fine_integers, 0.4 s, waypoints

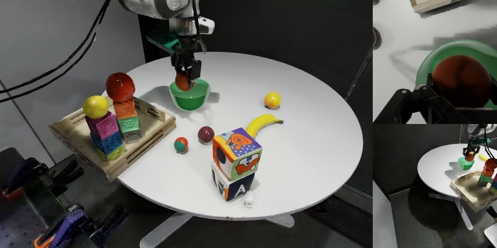R 691 -21 123, -1 1 -100, 27 96 1, 68. Camera 190 -448 487, 58 50 -65, 63 -77 -3
69142,-2120,12293,-4256,-30995,-180,6830

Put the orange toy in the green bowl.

71758,-1674,6832,-3097,-31198,-5,2781
